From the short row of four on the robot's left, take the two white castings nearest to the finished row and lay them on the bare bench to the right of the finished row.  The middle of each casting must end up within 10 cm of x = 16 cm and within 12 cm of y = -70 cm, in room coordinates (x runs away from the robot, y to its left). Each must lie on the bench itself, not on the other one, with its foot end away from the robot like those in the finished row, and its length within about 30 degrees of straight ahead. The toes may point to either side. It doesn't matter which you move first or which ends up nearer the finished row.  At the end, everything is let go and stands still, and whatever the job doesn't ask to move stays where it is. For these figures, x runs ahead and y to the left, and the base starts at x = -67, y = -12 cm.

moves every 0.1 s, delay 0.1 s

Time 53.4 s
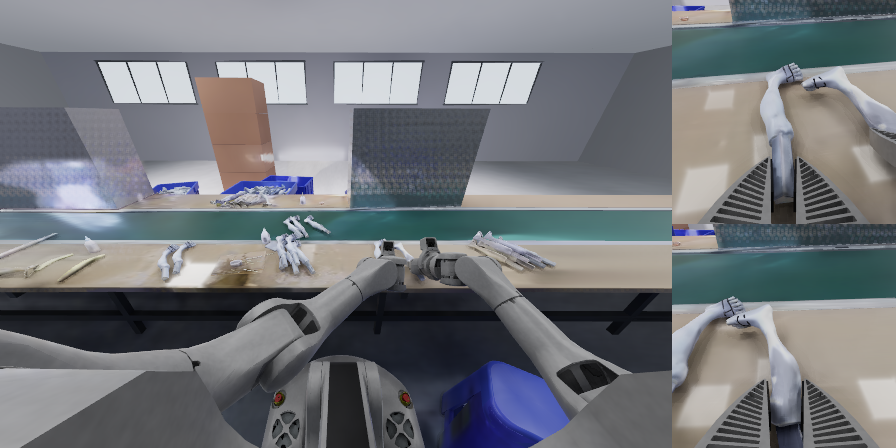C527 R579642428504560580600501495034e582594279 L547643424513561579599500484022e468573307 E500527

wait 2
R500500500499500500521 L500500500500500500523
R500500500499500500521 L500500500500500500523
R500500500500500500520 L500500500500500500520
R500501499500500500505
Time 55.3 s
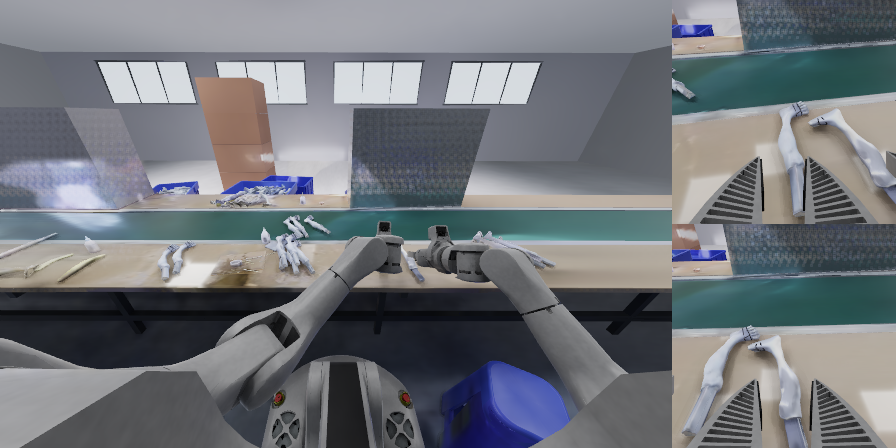C527 R577622418502555584600501497054e585595271 L540620420513557581599500484043e459579304 E500527

R506497501 L498503498
R505499500 L498503498
R503499500 L499502499
R502500500
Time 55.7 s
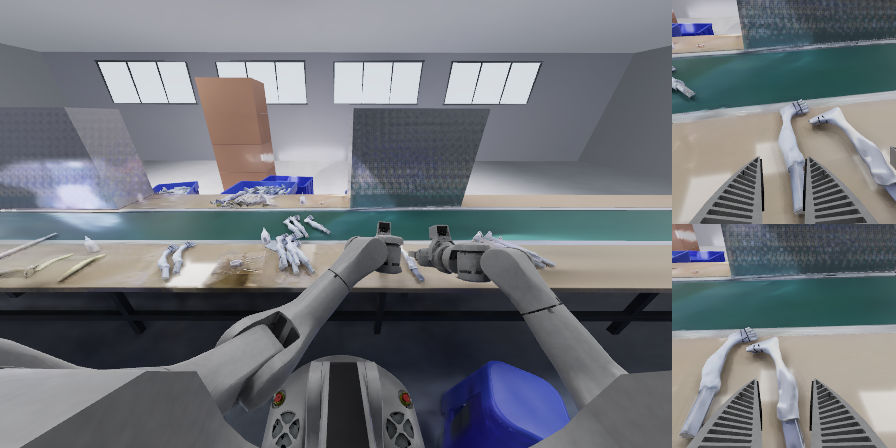C527 R578621418503555584600501496054e585595271 L540621420513558581599500484043e459579304 E500527

hold
hold
L485497502
L471493504499499500500
L465492505499498500500
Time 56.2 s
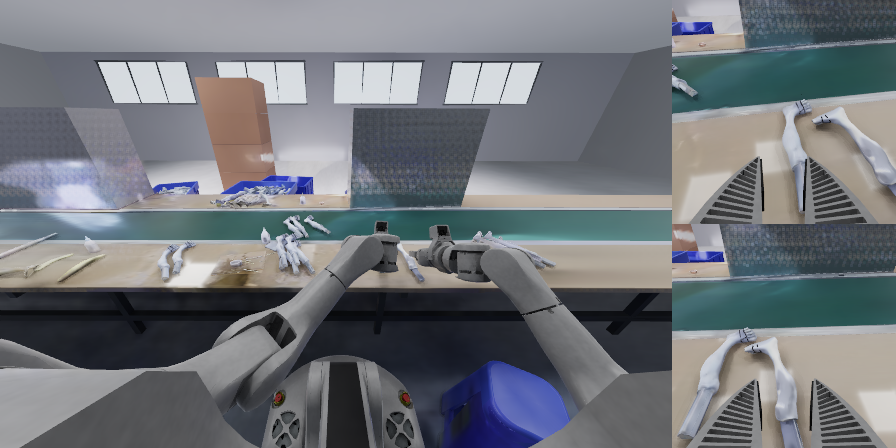C527 R578621418503554584600501496054e585595271 L534620421513558580599500484043e457581303 E500527

L466493505499498500469e490510491
L465494506499498501469e492510490
L471496502499499500486
L469495504
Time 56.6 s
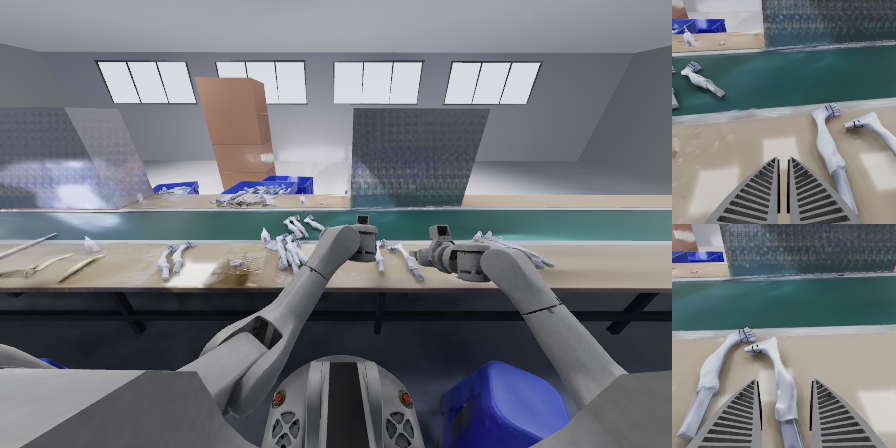C527 R579621418503554584600501496054e585595271 L520617423510559580599500488010e451583301 E500527

L465497505499499500500
L466498506e491504495
L467499506499499501500e492504495
L468501504
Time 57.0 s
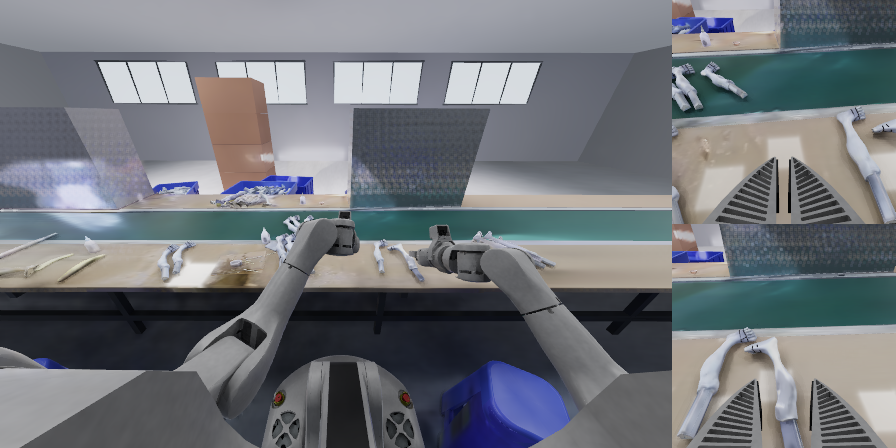C527 R579621418503554584600501496054e585595271 L506616426509561579599500489011e445585300 E500527

L467500505499499500500
L466500506499498500500
L466500506
L466500506499499501500
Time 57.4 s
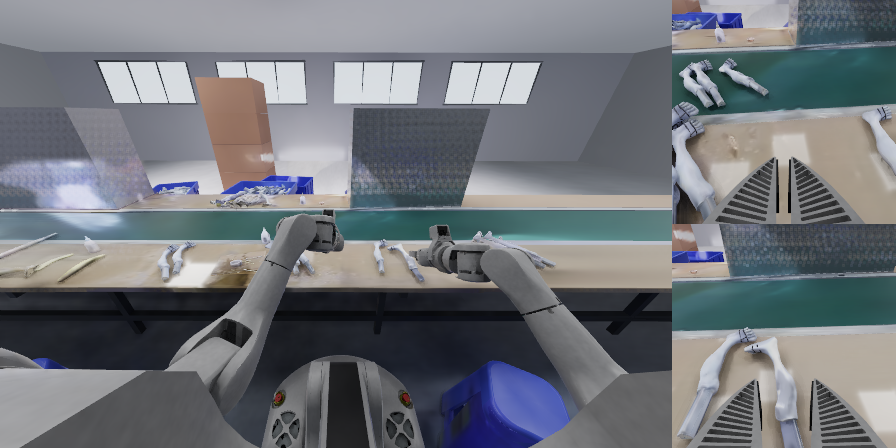C527 R579621418503554584600501496054e585595271 L493616428507562578600499491011e440585299 E500527

L465501506499498501500
L466499507499498500500
L466499507
L466499508499499500500
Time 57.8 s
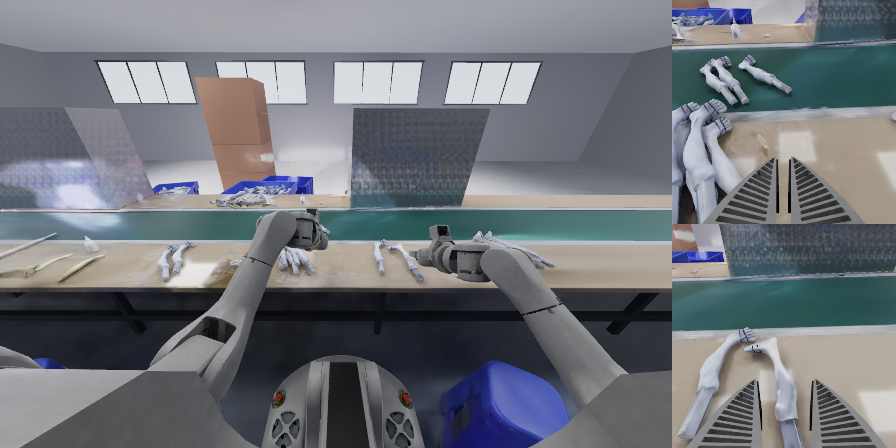C527 R579621418503554584600501496054e585595271 L477617430505563577600499494011e432584299 E500527

L465500508499499501500
L466501508499499501500
L465502508498498500500e474486504
L463501508e473484504
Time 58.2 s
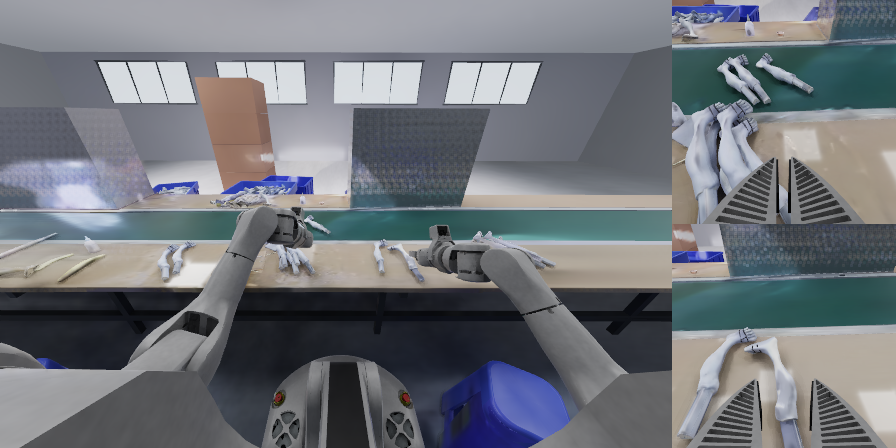C527 R579621418503554584600501496054e585595271 L465619432504566575600499495011e424581299 E500527

L459498511500497501500
L463500511499498501500
L465500512499498500500
L464499512
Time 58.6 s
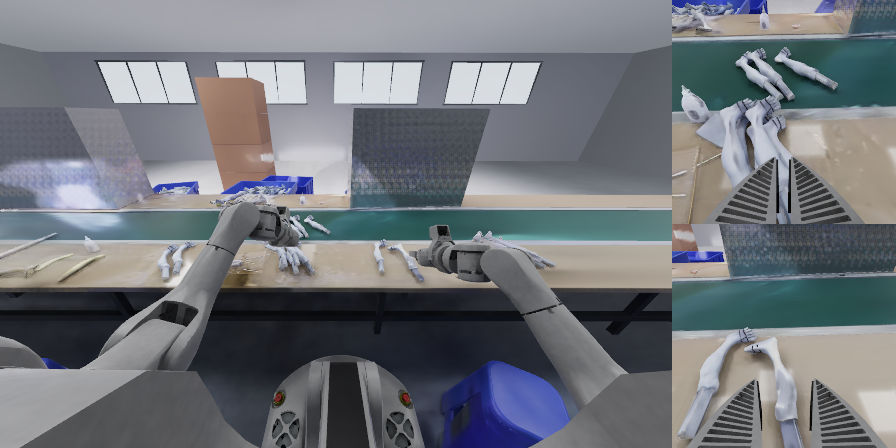C527 R579621418503554584600501496054e585595271 L450620436501567574600500498011e416575301 E500527

L464502513499498500500e477479504
L462505514499497501500e479476506
L461504515500497501500
L467507514499498500500
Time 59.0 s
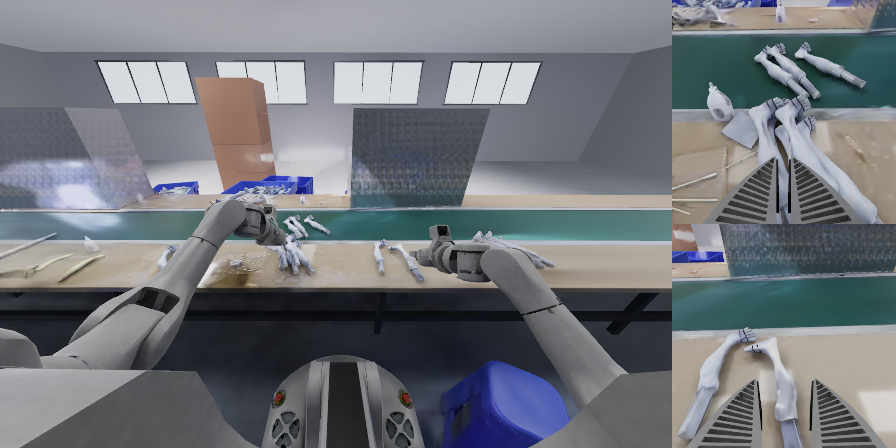C527 R579621418503554584600501496054e585595271 L437623440500569572600500500011e409568302 E500527

L472509513
L481504510
L485504509500499500500
L486506509
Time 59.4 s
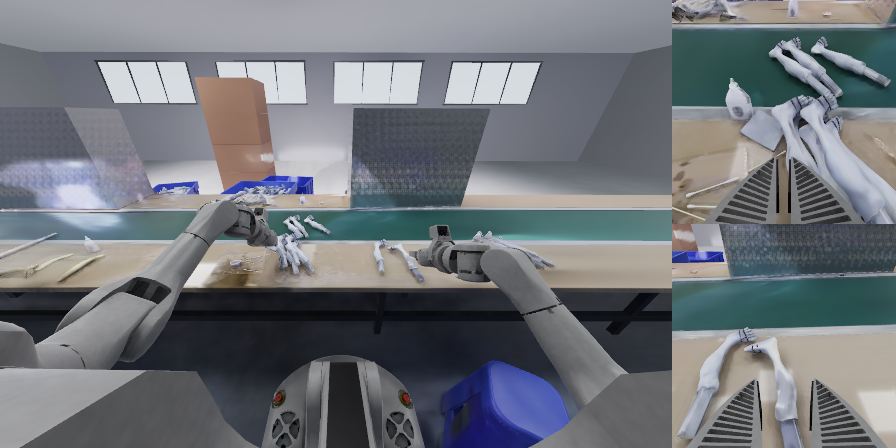C527 R579621418503554584600501496054e585595271 L429627443499571571600500501011e407564304 E500527

L486505509
L489503507500499501500
L492502506
L494500506
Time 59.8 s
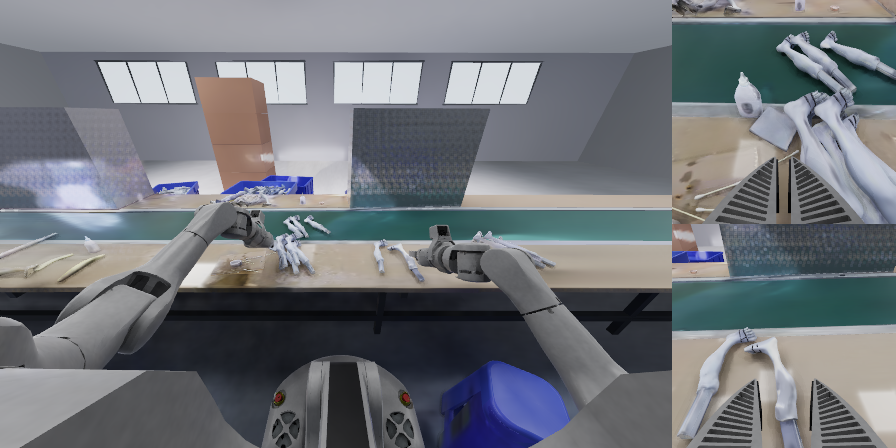C527 R579621418503554584600501496054e585595271 L424630445498571570600500502011e406561305 E500527

L495501506
L494501506
L494501506
L494501506500499500500
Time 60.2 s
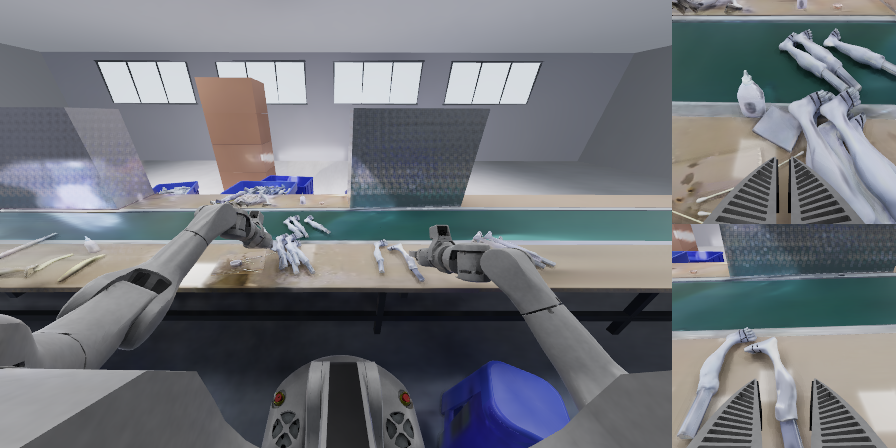C527 R579621418503554584600501496054e585595271 L423632446498571570600500502011e407560306 E500527

L495499504
L499497504
L501497503
L501498503
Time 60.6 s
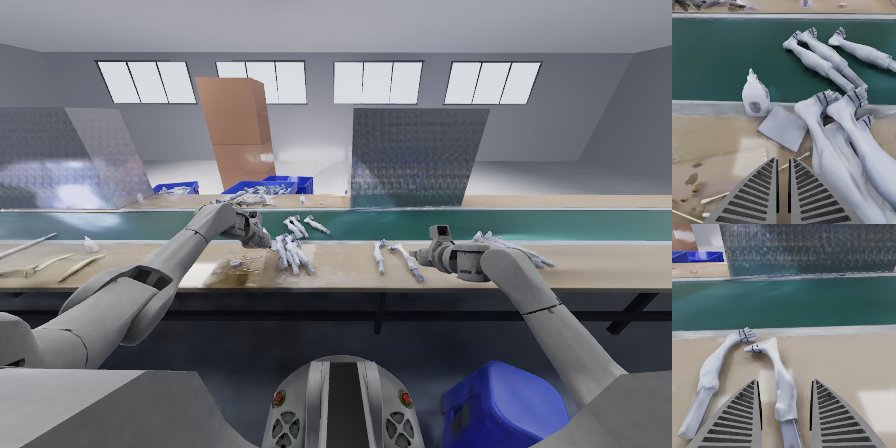C527 R579621418503554584600501496054e585595271 L421632447498572570600500503011e407559307 E500527

L501498503
L500498503
L500498502
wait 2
L501508510501503500500
L503515517502506500500
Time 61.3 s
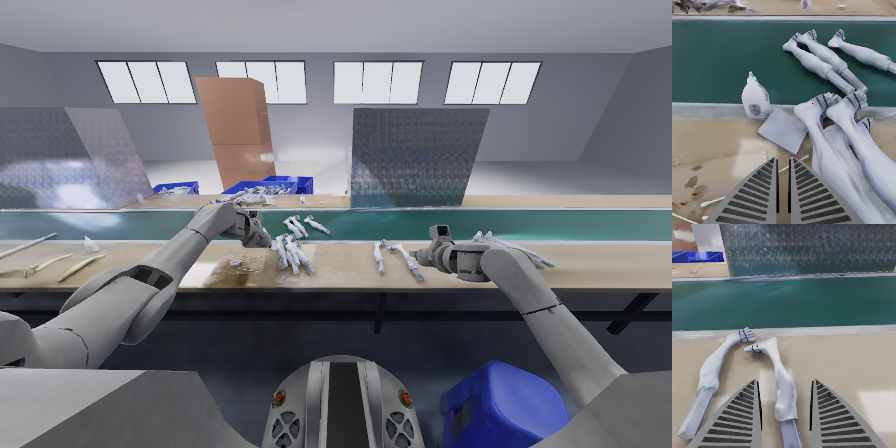C527 R579621418503554584600501496054e585595271 L422634448499571570600500501011e408558309 E500527

L499512518502505500500
L498509515
L499508512
L501507509
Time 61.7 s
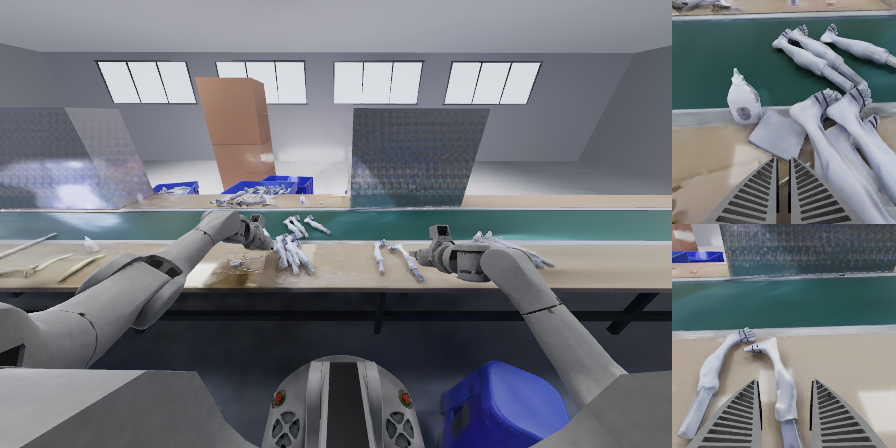C527 R579621418503554584600501496054e585595271 L422639454502570571600501496011e411554313 E500527

L501503506
L501503504
L501505503
L501506503
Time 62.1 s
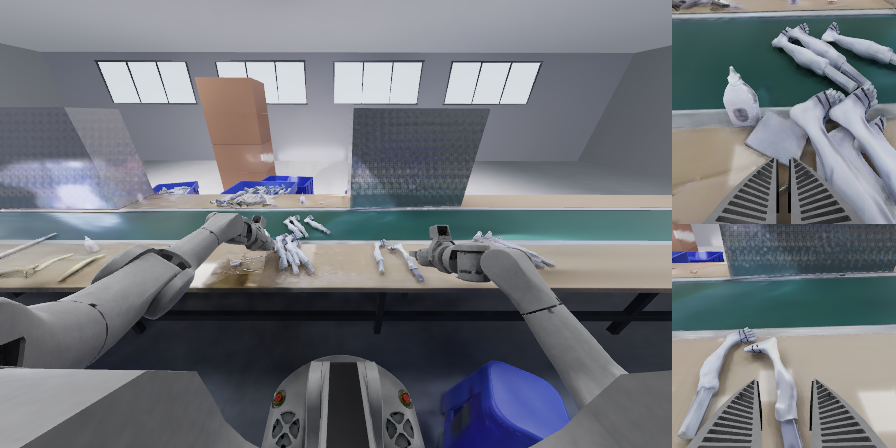C527 R579621418503554584600501496054e585595271 L422641456502570571600500496011e414552316 E500527

L500505503
L500505502
L500504501
L501504500
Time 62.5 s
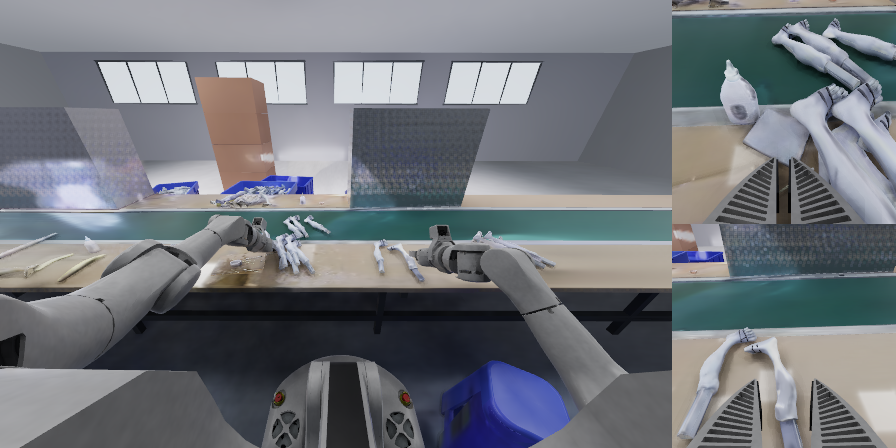C527 R579621418503554584600501496054e585595271 L422643457502570571600500496011e416551317 E500527

L500502500
hold
hold
hold
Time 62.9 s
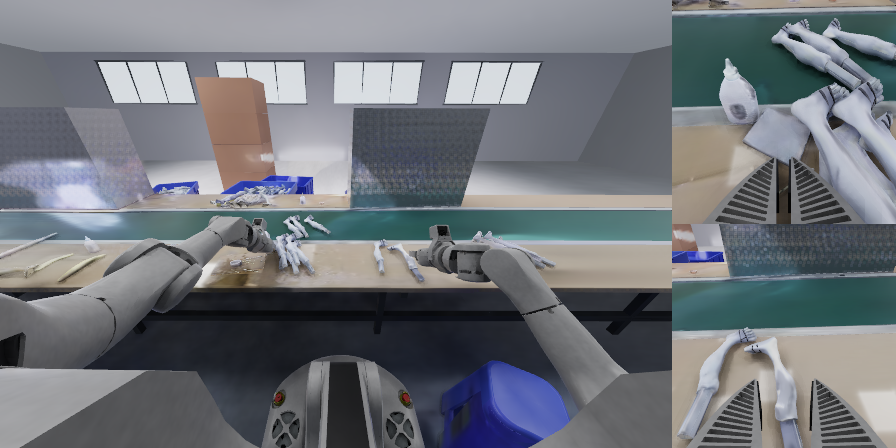C527 R579621418503554584600501496054e585595271 L422644457502570571600500496011e417551318 E500527

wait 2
L501502497499500500500
L502502494497500500500
L502502491495500500500
L501502489494500500500
L502502488494500500500
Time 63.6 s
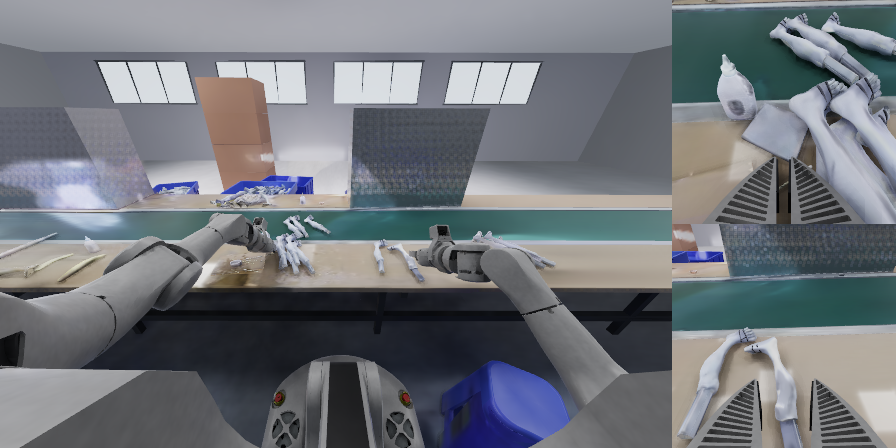C527 R579621418503554584600501496054e585595271 L423644455502572569600500496011e417550318 E500527

L502502488494500500500
L501502490495500500500
L501502491496499500500
L502502490496499499500
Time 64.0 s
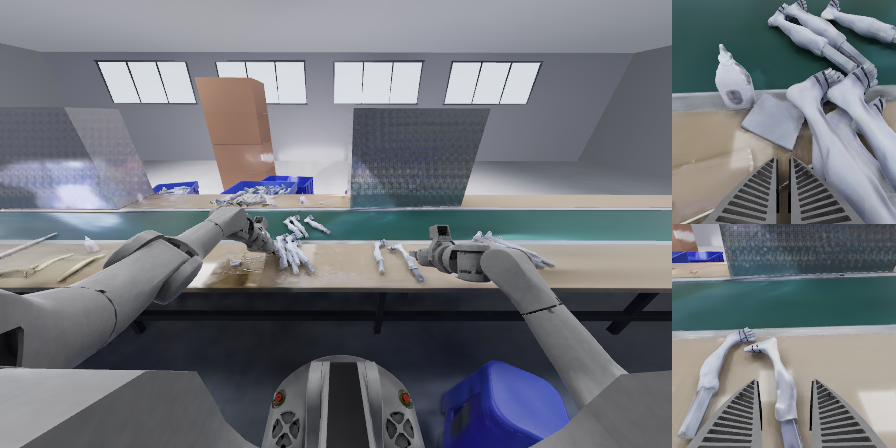C527 R579621418503554584600501496054e585595271 L423644452502577564600501496011e417548319 E500527

L502502490496500499500
L501502490496500500500
L501502492497500500500
L500502494
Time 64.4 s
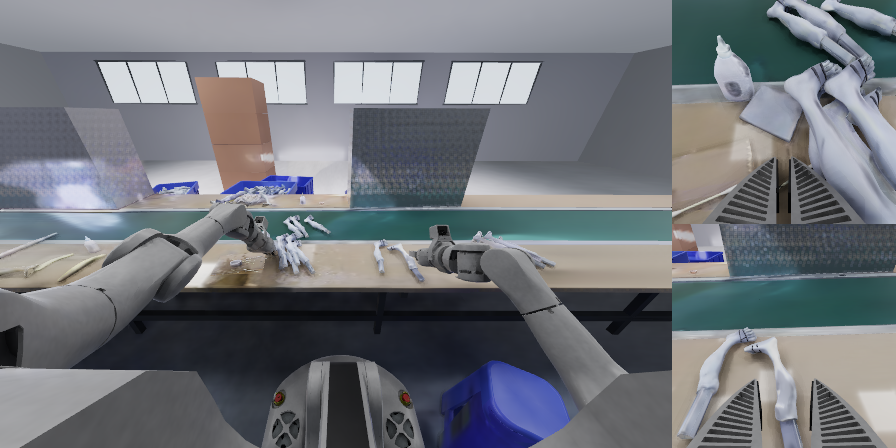C527 R579621418503554584600501496054e585595271 L424644449502579561600501496011e417547319 E500527

L500502496
L500502497
L499502498
L499502498
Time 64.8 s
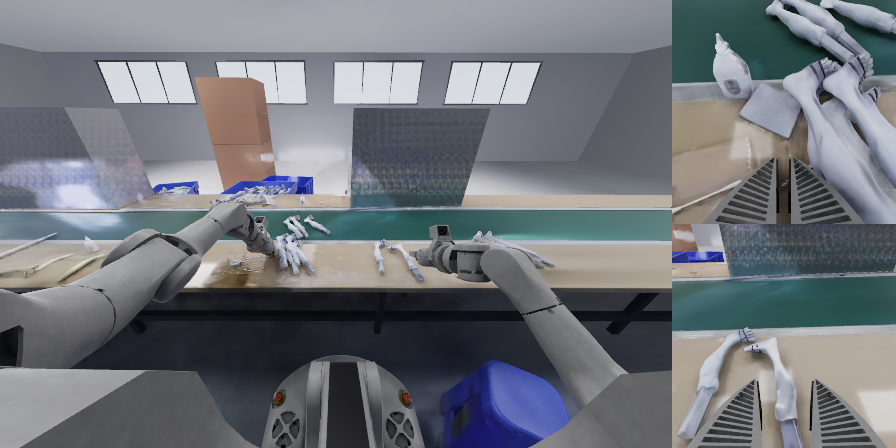C527 R579621418503554584600501496054e585595271 L424644449502580561600501496011e416547319 E500527

L499502498
L500502498
L500502498
L500502495
L500502491
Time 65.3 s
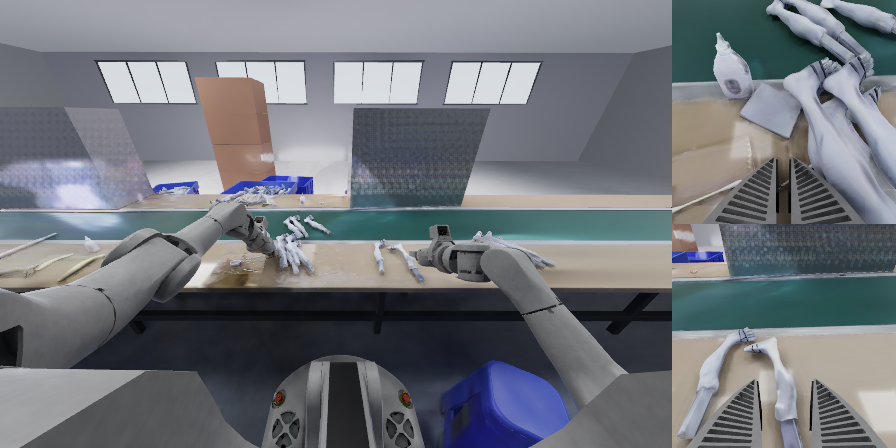C527 R579621418503554584600501496054e585595271 L424644448502580560600500496011e415548318 E500527

L499502488
L498502486
L497502485
L497502484
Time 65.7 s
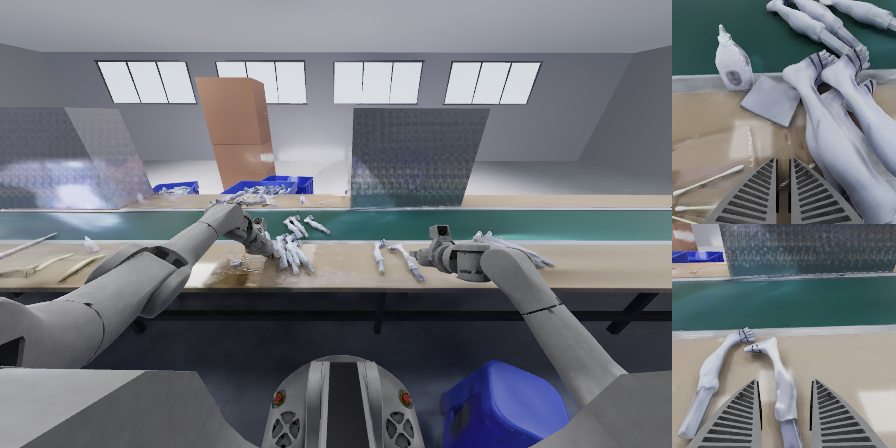C527 R579621418503554584600501496054e585595271 L424644444502580560600500496011e411553313 E500527

L497502485
L498503486
L498498492
L498494499
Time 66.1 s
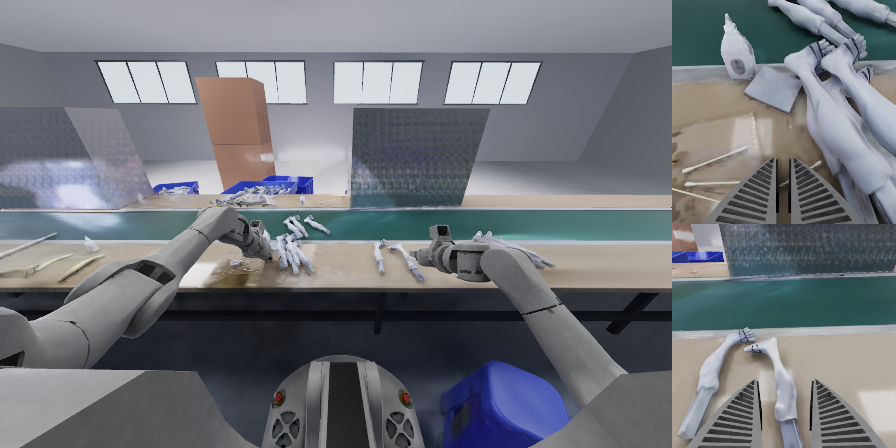C527 R579621418503554584600501496054e585595271 L423644439502580560600500496011e408557309 E500527

L497486500
L496479499502500500500
L489469486507499500500
L483467472510499500500
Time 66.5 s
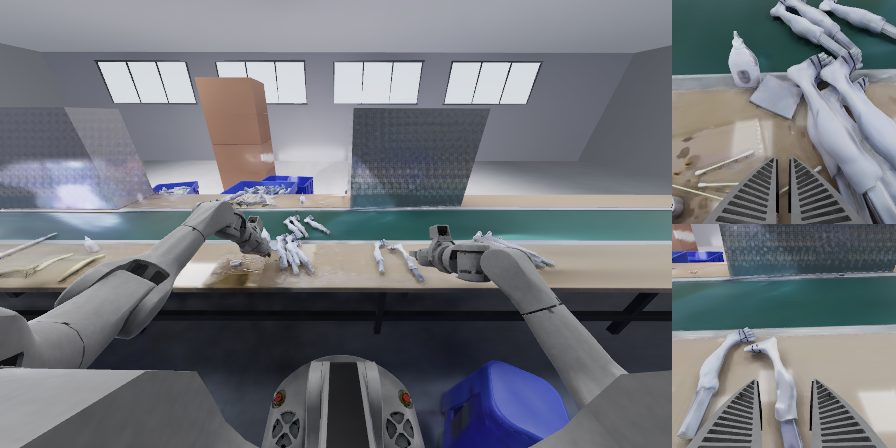C527 R579621418503554584600501496054e585595270 L421633439503577564600499497011e403559303 E500527

L482485462508500501540
L486499462505500501540
L490502469505500501540e480508459
L493500478504500500522e483501468
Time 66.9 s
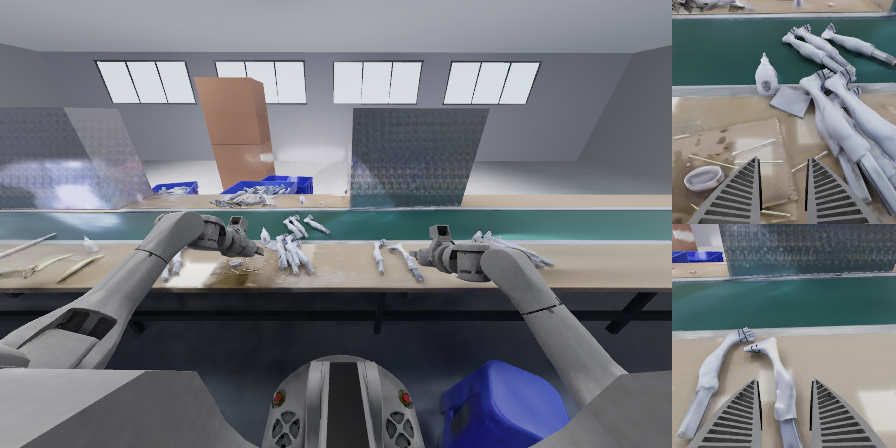C527 R579621418503554584600501496054e585595271 L416628427502570571600500497053e395566288 E500527

L490500483503499501511
L493499486503500500500
L497500487
L497499490502500500500
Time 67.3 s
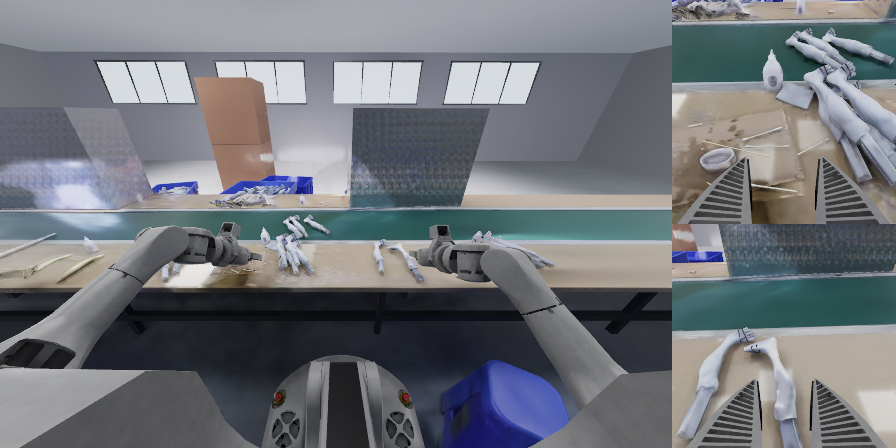C527 R579621418503554584600501496054e585595271 L413628419502567574600500498069e390567277 E500527

L499499493
L499499494
L498498494502500500500
L498497494
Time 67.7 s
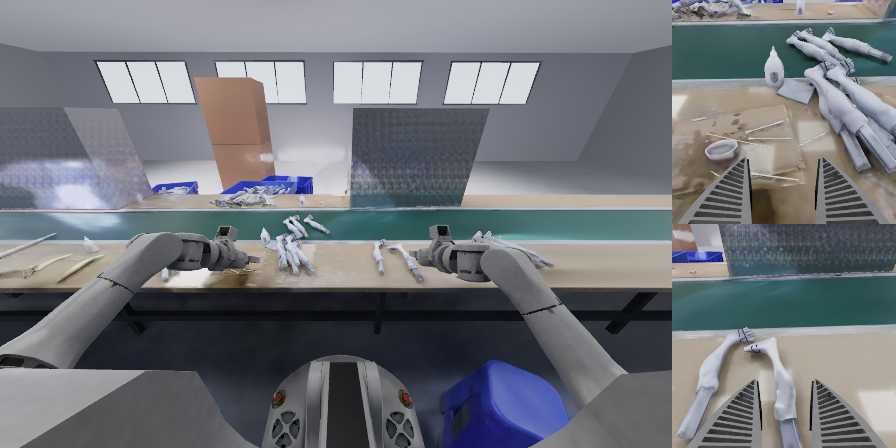C527 R579621418503554584600501496054e585595271 L412628416502566575600500498069e388568273 E500527

L499499494
L500498497
L500497500
L500497501
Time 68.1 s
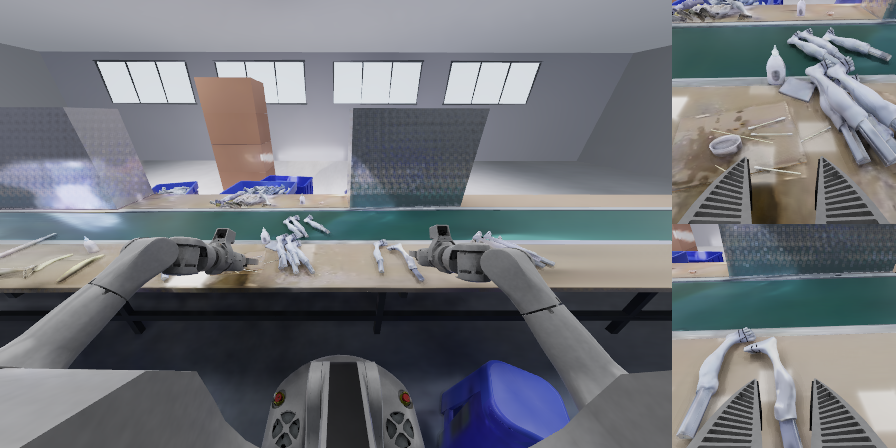C527 R579621418503554584600501496054e585595271 L412629414502566575600500498069e388568271 E500527

L500497502
L500496502
L501496502
L501497501
L501498501
hold
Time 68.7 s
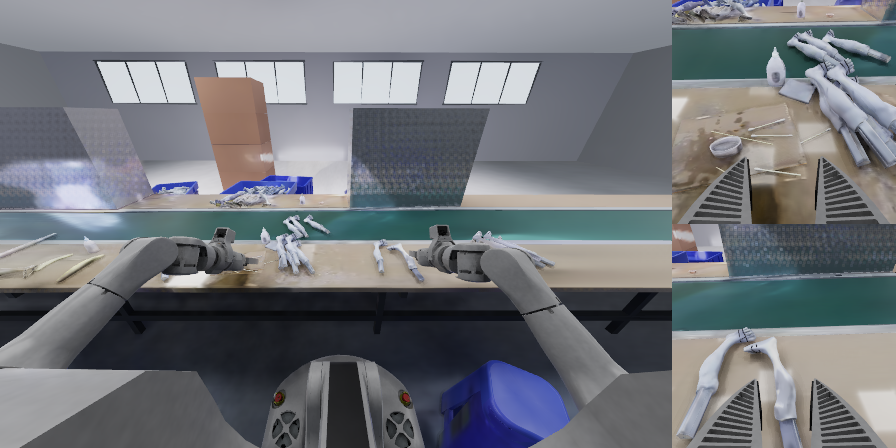C527 R579621418503554584600501496054e585595271 L412628415502565576600500498069e388568270 E500527

hold
hold
L491511503503499500460
L481522505506499500460
L479531504505499500460
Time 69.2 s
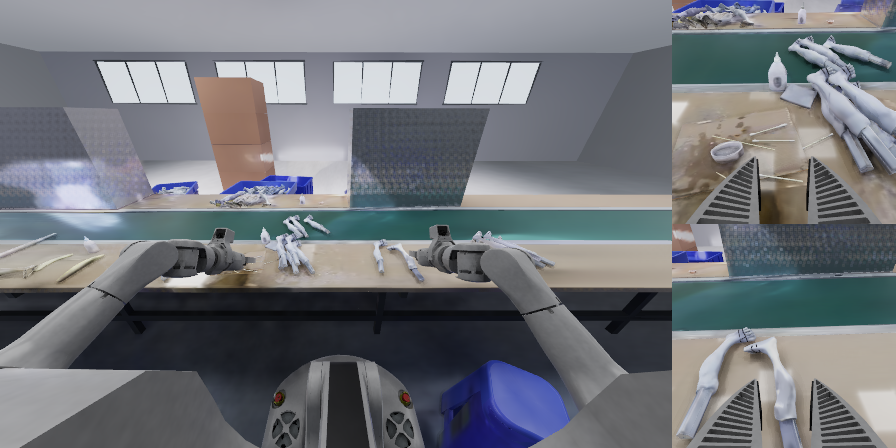C527 R579621418503554584600501496054e585595271 L410629416502562578600500498037e388568270 E500527

L483531505504499500482
L489524505503500500491
L494519504502500500500
L496513503
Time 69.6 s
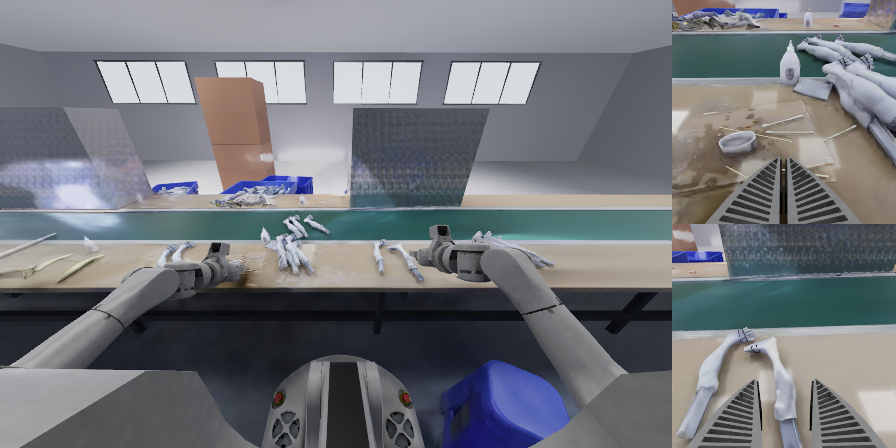C527 R579621418503554584600501496054e585595271 L404639419501558582600500498003e388570267 E500527

L499510502
L499504506
L500502509
L499499512
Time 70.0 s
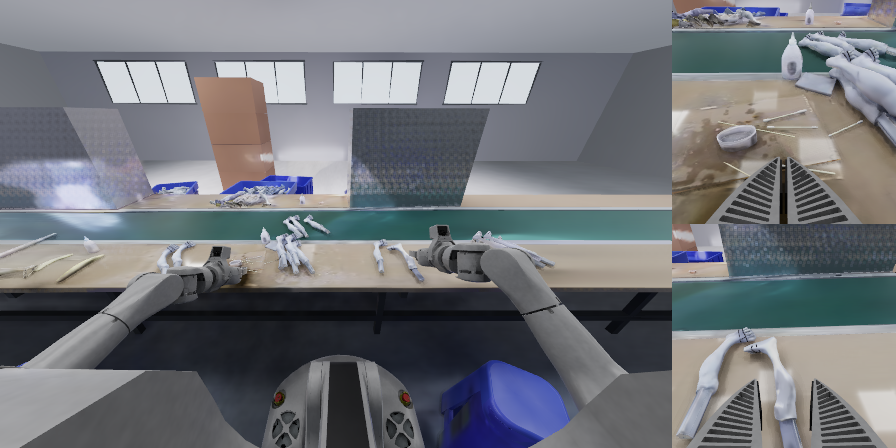C527 R579621418503554584600501496054e585595271 L404642421501557582600500499003e390571270 E500527

L500499512
L499500510
L500501506
L500500505
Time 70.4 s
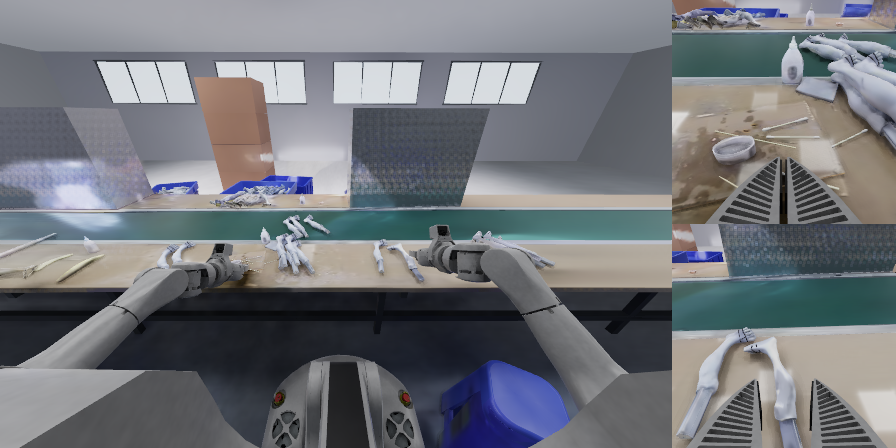C527 R579621418503554584600501496054e585595271 L404642424501557582600499499003e391571273 E500527

L500501506
L499501507
L499501507
L500500505
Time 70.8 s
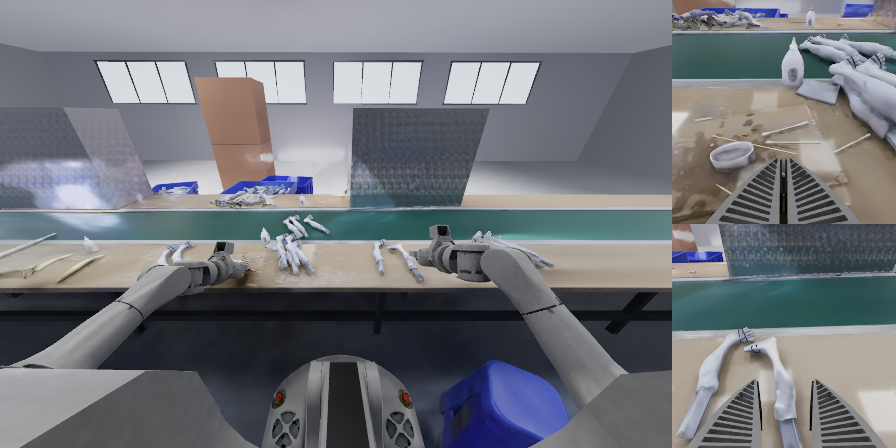C527 R579621418503554584600501496054e585595271 L404642427501557582600500499003e391571275 E500527

L500500503
hold
L500502500
L500502499
